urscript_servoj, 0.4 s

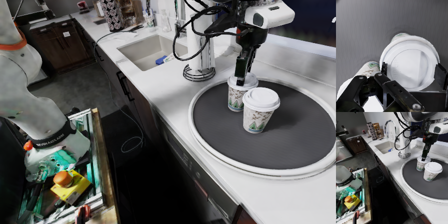R joints -16 21 0 -104 1 126 39, 617 -183 143, 0 0 -100, 84 55 0, 70. Camera 253 -518 447, 21 72 -67, 90 -41 -15
servoj([-0.2876, 0.3643, -0.0031, -1.8096, 0.0164, 2.2007, 0.6848])
rq_move(52)

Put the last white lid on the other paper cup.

servoj([-0.2887, 0.3775, -0.0031, -1.7839, 0.0174, 2.1800, 0.6835])
rq_move(0)
